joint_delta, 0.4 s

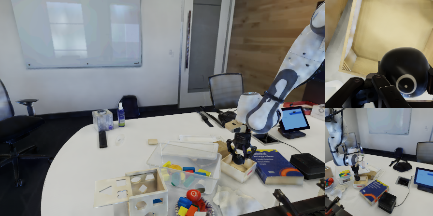R joints -20 42 15 -125 -37 163 -104, 514 0 94, -1 0 -100, -77 -64 1, 46. Camera -152 610 667, 89 -28 -35, -29 -96 2

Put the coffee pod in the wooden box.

R530576466557483528513459
